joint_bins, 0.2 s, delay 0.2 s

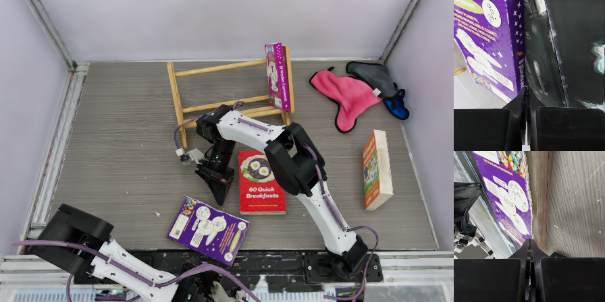R joints 45 136 108 -80 -42 -23, 179 24 53, -63 32 -71, 62 -34 -71, 0. L joints -115 92 41 -39 -40 0, 17 83 29, 58 -27 -77, -70 31 -64, 0. Camera -173 -11 966, 49 1 -87, -1 -100 -2

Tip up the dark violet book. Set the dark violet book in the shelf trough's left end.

128 128 127 129 128 128 0 128 128 128 128 128 128 0
